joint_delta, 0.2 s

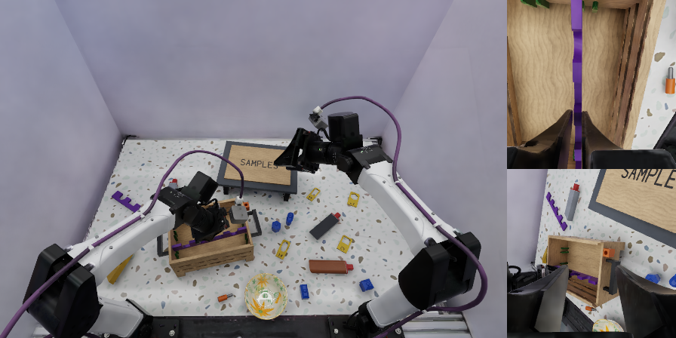R joints 17 91 86 -31 -29 31, 382 -83 282, 53 68 -51, 25 -70 -67, 52. L joints -33 83 61 -48 14 40, 238 127 117, 14 -39 -91, -97 -26 -4, 8. Camera -110 21 871, 62 -2 -78, -2 -100 2

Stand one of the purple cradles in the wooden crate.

L501507496501515518492
